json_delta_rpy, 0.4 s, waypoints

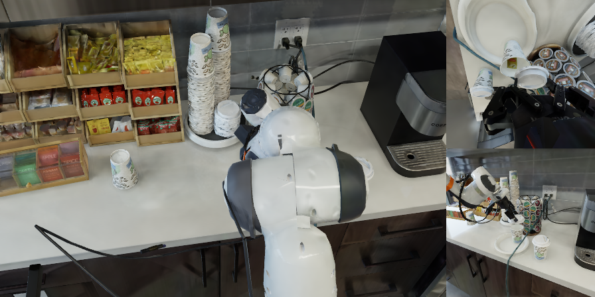R 645 -240 167, 31 -47 -82, 93 34 16, 77. Camera -189 200 1138, 64 -18 -74, -27 -96 0

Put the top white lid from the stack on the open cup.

{"arm": {"position": {"x": -35.1, "y": -11.0, "z": -7.2}, "rotation": {"roll": 1.3, "pitch": -0.8, "yaw": -7.7}, "grip": 0.42}}
